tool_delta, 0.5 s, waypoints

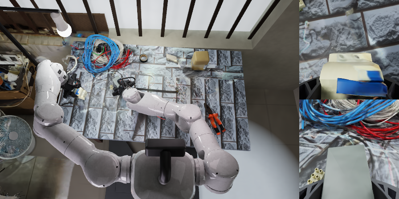R -179 1242 540, -41 65 64, 84 0 54, 49. L -409 1181 463, 24 97 -7, -25 0 -97, 50. Camera 1292, 0 94 34, 100 0 0

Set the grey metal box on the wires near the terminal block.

R500499497501501500525 L500500500500500500457
